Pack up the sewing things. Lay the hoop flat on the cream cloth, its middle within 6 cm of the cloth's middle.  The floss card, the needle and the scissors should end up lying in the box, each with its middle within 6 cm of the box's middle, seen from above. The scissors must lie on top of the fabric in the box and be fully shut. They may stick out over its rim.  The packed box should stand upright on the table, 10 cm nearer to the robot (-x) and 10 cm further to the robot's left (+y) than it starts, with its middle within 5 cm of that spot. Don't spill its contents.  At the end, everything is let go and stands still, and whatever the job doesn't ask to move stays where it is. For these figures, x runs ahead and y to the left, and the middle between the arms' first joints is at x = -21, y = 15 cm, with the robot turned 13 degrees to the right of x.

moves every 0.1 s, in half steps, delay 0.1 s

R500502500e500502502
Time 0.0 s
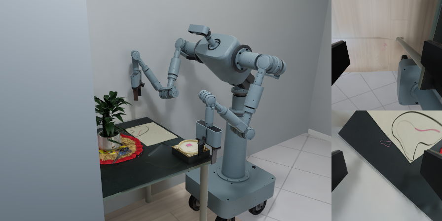C519 R450661771503600504486504401088e499653769 L552685594499600502444498583088e609663626

R496506501500506502500e503504504 L499498494
R493512504500512502500e505508507 L499498494
R493520504500516502500e507512513
R491526504501522504500e511516516
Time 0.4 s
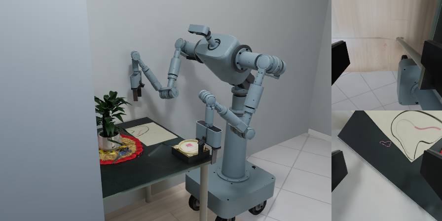C519 R449663770503600504478504403088e500654770 L552685594499600502444498583088e609663626

R491532506501526504500e514518520
R491538504501530504500e516520521
R489542504501532504500e517522525
R491546506501534504500e518522529
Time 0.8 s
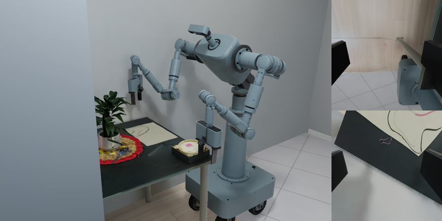C519 R447671771501600504456504410088e503658775 L552685594499600502444498583088e609663626

R491550506500538502500e520524531
R493552505500540502500e522524530
R495552507499540504500e525524532
R497554507499540504500e527524533
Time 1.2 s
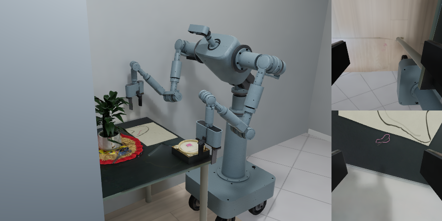C519 R445682772500600504431503427088e507663781 L552685594499600502444498583088e609663626

R499554504498540502500e525522534
R501552504498540500500e525520534
R503550505498538500500e525518532
R505548505496536503500e527518531
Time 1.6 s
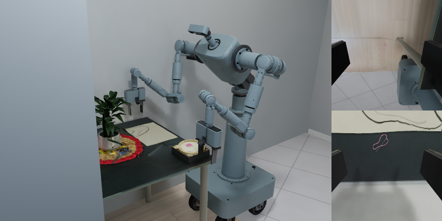C519 R445692772500600503414502449088e512667787 L552685594499600502444498583088e609663626

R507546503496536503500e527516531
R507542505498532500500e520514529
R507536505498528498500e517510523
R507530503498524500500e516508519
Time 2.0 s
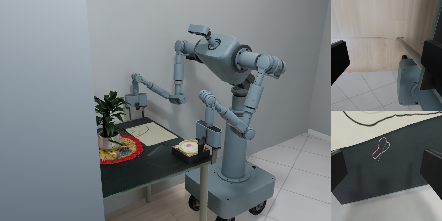C519 R447703773501600501403501475088e517670793 L552685594499600502444498583088e609663626

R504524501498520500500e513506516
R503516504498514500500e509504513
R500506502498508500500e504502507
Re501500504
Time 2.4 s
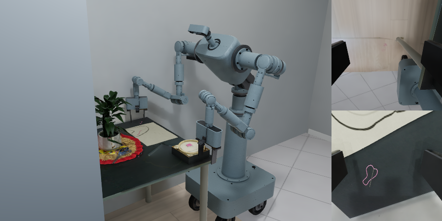C519 R448707773501600500401501485088e519671796 L552685594499600502444498583088e609663626

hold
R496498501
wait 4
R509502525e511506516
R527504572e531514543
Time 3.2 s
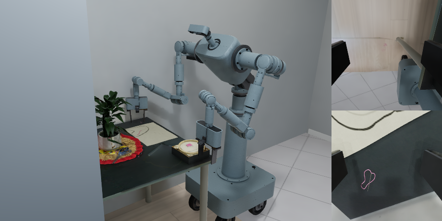C519 R448707774500600499401500486088e521672798 L552685594499600502444498583088e609663626

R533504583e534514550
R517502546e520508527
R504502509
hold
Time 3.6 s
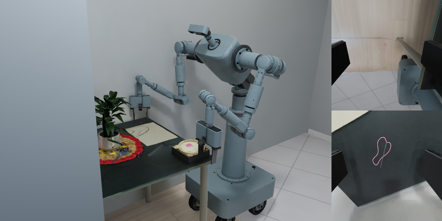C519 R453708786501600500401501487088e525674804 L552685594499600502444498583088e609663626

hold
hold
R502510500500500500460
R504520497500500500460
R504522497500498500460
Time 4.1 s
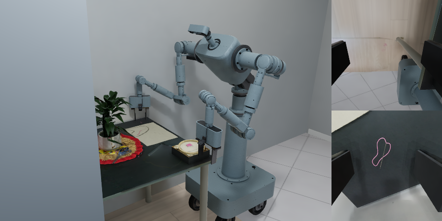C519 R452709786501600500401501487062e525674804 L552685594499600502444498583088e609663626

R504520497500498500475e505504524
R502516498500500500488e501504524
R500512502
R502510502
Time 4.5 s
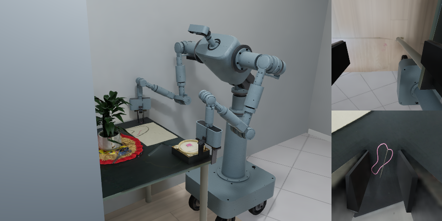C519 R453713785501600500401500485030e527674807 L552685594499600502444498583088e609663626

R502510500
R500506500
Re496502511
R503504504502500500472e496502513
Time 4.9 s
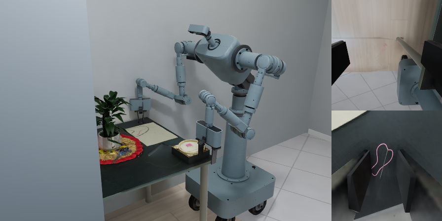C519 R453713785500600500401500486028e527674808 L552685594499600502444498583088e609663626

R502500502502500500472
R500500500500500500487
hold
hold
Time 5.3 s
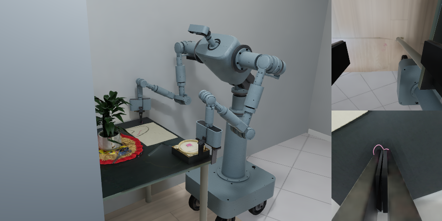C519 R453713785501600500401501486000e526675809 L552685594499600502444498583088e609663626

hold
R502492498
R502482498
R500480492
R499482486
R501484484
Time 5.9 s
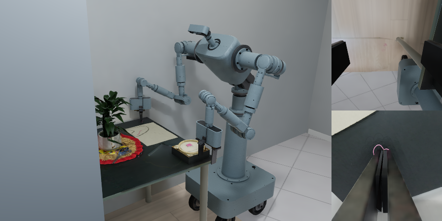C519 R454711784501600500401501486000e525674808 L552685594499600502444498583088e609663626

R503486483e486500503
R501484485e485500505
R500480492
R499488494
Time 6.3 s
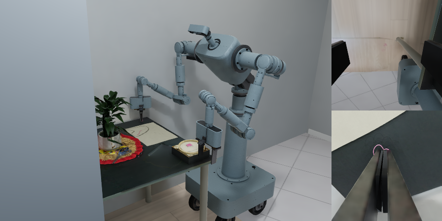C519 R454707781501600500401501486000e523674807 L552685594499600502444498583088e609663626

R500496498
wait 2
R500500498500498500500e498500500
R498500488498492500500e498500498
R497500476496486501500e497498495
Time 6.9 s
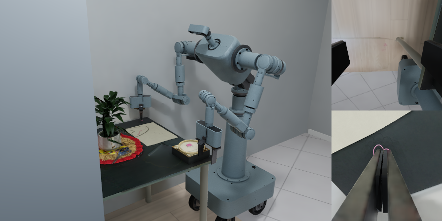C519 R454707780501600500401501484000e522674806 L552685594499600502444498583088e609663626

R497500466496478501500e495498493
R497500456494470501500e492498491
R499498441492464502500e492498489
R501498433491460504500e491498487
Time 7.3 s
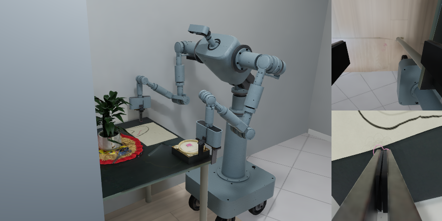C519 R454707771500600496407499464000e521674805 L552685594499600502444498583088e609663626

R501496424489454504500e491496487
R506494417489448504500e487496484
R508492409489444506500e486496482
R513492402487440509500e486494480
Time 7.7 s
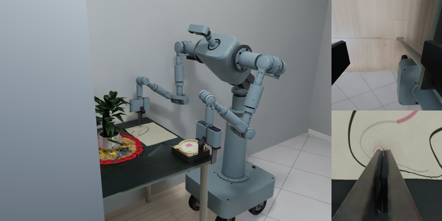C519 R454706756500599488424492436000e519673802 L552685594499600502444498583088e609663626

R518490396485436509500e486494480
R526486395485434509500e484494479
R533484391486432511500e483492477
R539482390484430513500e485492476
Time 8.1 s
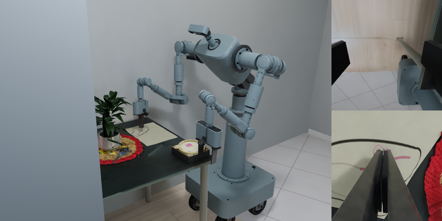C519 R459703734502597478463480409000e516672798 L552685594499600502444498583088e609663626

R547480389482428514500e485490474
R554480391482426514500e483490475
R561478394483426516500e482488473
R566478399483426518500e482488473
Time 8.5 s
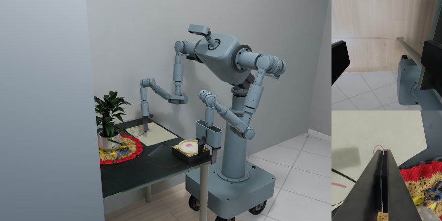C519 R471699708508594466525465410000e512669792 L552685594499600502444498583088e609663626

R572478402481426518500e484488473
R577478407481428518500e484488473
R581478415481428518500e484486473
R584478422481430518500e484486473
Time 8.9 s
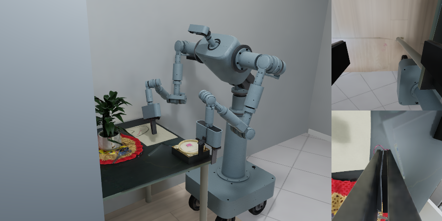C519 R485695690515590460568461438000e510667788 L552685594499600502444498583088e609663626

R586480430481432518500e487486474
R588482438481434518500e487486476
R587482444481436516500e487486476
R586484450481440516500e489486478
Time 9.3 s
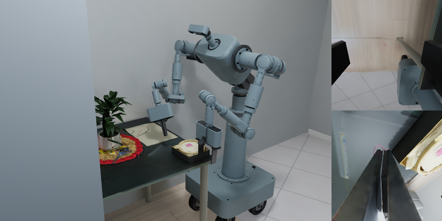C519 R505690674526586457594467492000e507664782 L552685594499600502444498583088e609663626

R584488459481444516500e492488479
R581490466481446516500e492488481
R576492471483448516500e490488480
R571494476484452513500e492488481
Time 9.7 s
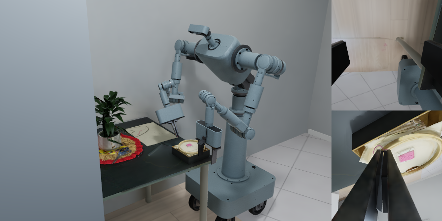C519 R520688667533584457593478530000e505662778 L552685594499600502444498583088e609663626

R566494481484458511500e493488483
R558496486486462511500e493490487
R553498489488466511500e495490487
R545500491489470508500e496492489
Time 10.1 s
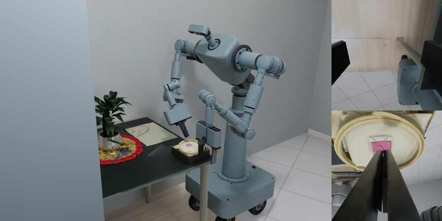C519 R535687663540582459579492561000e503660774 L552685594499600502444498583088e609663626

R538500495491476506500e496494491
R528500497493482505500e496494493
R520500498495486503500e499496494
R512500500498492502500e499498496
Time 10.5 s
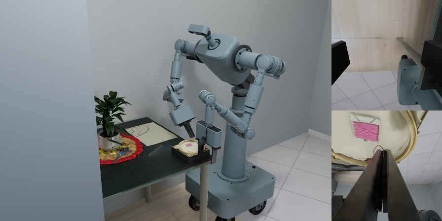C519 R541687662543581460570498571000e503658773 L552685594499600502444498583088e609663626

R504500499e500498498
R502500500
hold
hold
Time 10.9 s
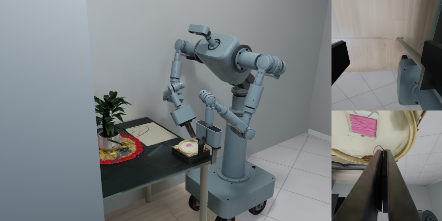C519 R542687661543581461568499573000e503658772 L552685594499600502444498583088e609663626

hold
R502510502
R503520504
R505524503
R505524503
R503514504
R503512504
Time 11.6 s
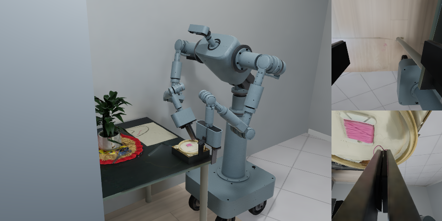C519 R543691662543581461568499573000e503659773 L552685594499600502444498583088e609663626

R502516502
R502512502
R500510502
R500512500
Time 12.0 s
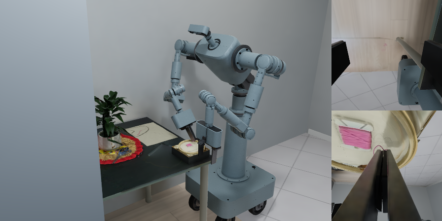C519 R543693662543581461568499573000e504660774 L552685594499600502444498583088e609663626

R500512500
R500506500
Re511504502
R500500500500500500516e511504502
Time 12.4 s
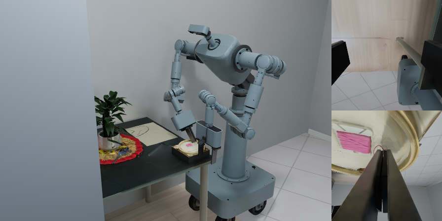C519 R543695662543581461568500573000e504660775 L552685594499600502444498583088e609663626

R502500500500500498516
R500500500500500500507
hold
hold
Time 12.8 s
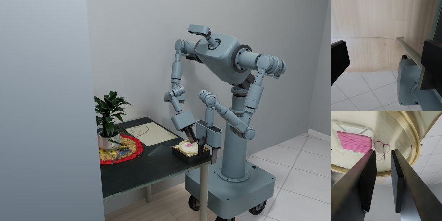C519 R543695662543581460568500573016e505661775 L552685594499600502444498583088e609663626

hold
R502488500
R500476500
R500482500
R500482500
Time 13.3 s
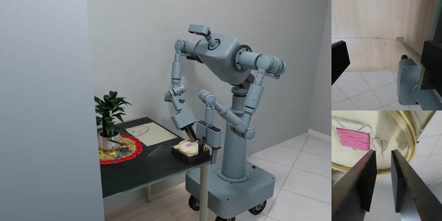C519 R543692662543581460568500573016e505660774 L552685594499600502444498583088e609663626

R500476500
R500482498
R500494498
hold
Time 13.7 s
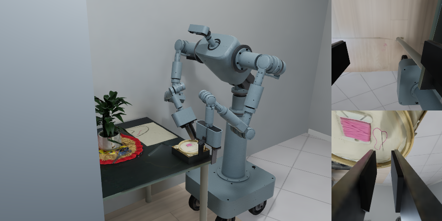C519 R543689662543581461568500573016e505660773 L552685594499600502444498583088e609663626

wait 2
R522502506e511506502
R562500516500500502500e529512502
R571498519e533512502
R539498511e518506498
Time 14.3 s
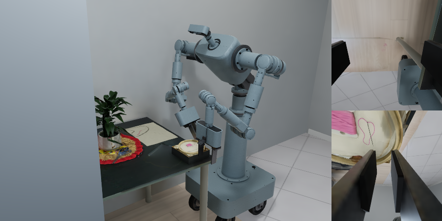C519 R550689664542582460568500573016e507661774 L552685594499600502444498583088e609663626

R509500502
hold
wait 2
R498510502
R497518505
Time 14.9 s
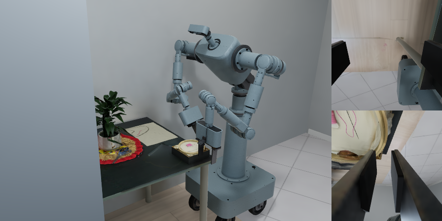C519 R553689665542582461568500573016e509662774 L552685594499600502444498583088e609663626

R495520507
R495520507
R497520505e518508507
R498518502e523508504
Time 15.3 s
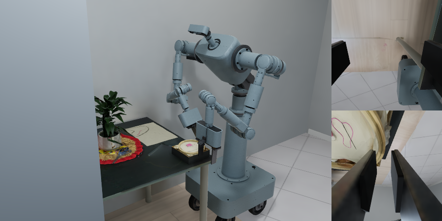C519 R552693666542582461568500573016e510663776 L552685594499600502444498583088e609663626

R502516500
R500514500
R500508500
hold
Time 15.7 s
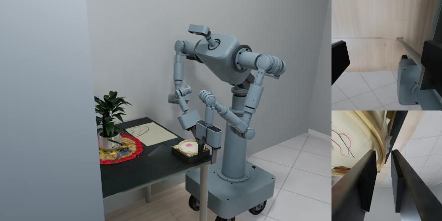C519 R553696666542582461568500573016e512664777 L552685594499600502444498583088e609663626

R500500500502500500484
R500500500502500500484
R500500500500500500493
R500500500500500500493
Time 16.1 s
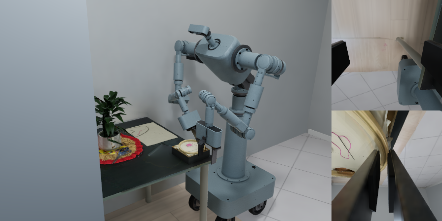C519 R552696666542582461568500573008e512664777 L552685594499600502444498583088e609663626

R500500500500500500493
R500490500
R500480500
R500474500
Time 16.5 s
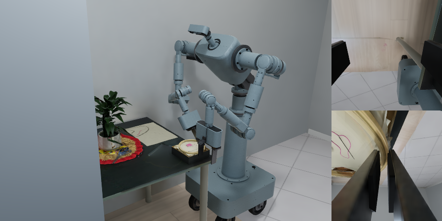C519 R553696666542582461568500573008e512664777 L552685594499600502444498583088e609663626

R500474500
R500474498e508496488
R500474498e508496488
R502474498
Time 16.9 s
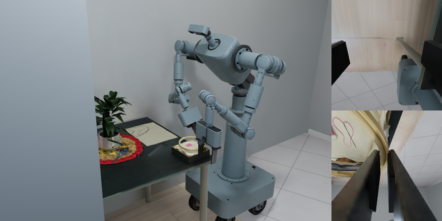C519 R553690666542582461568499573008e513663775 L552685594499600502444498583088e609663626

R500474500
R500484500
R500494498
hold
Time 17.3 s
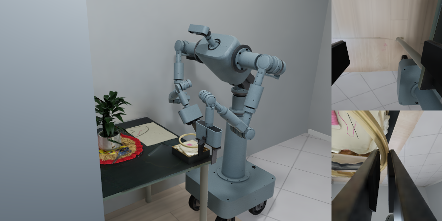C519 R553686666542582461568500573008e513663774 L552685594499600502444498583088e609663626

hold
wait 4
R498500498e504502501
R493500493498510498493e516508507
R483498485495522497493e530518518
